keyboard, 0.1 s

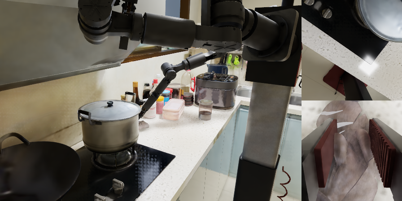R -92 531 1211, -57 81 13, 23 0 97, 29. L -84 48 676, -20 97 13, -9 -15 98, 86. Camera 529, 0 31 95, 100 0 0

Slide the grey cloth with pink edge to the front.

R> w1 x1
